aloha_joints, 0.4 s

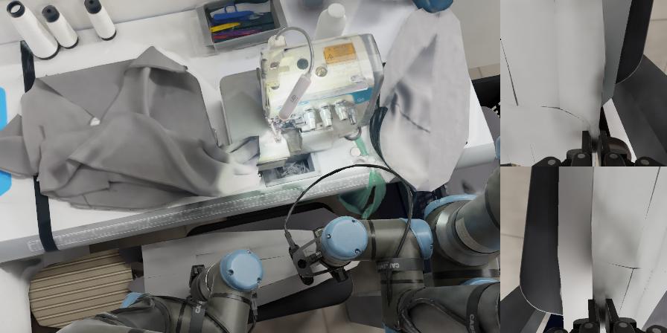R joints -10 -99 -162 -12 92 -22, 161 -111 94, -3 -2 -100, 98 20 -4, 9. L joints -111 -100 -164 -21 112 69, 130 217 96, -10 41 -91, -99 2 12, 9. Camera 103 86 1231, 27 -6 -96, -20 -98 0
[-1.930, -1.745, -2.854, -0.367, 1.950, 1.205, 0.10, -0.183, -1.731, -2.820, -0.211, 1.605, -0.385, 0.10]

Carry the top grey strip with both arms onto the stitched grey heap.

[-1.882, -1.556, -2.834, -0.551, 1.938, 1.249, 0.00, -0.225, -1.587, -2.793, -0.362, 1.616, -0.418, 0.00]
